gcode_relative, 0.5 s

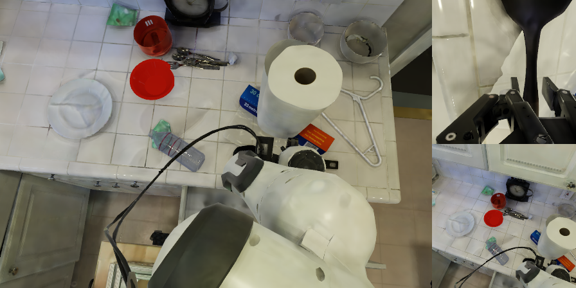R 420 -236 25, 25 -12 -96, 97 -1 25, 33. Camera 227 -34 860, 26 3 -97, 10 -100 0

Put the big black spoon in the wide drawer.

G91 G1 X0.0 Y0.0 Z0.0 A-0.1 B-0.1 C0.0 S0.0
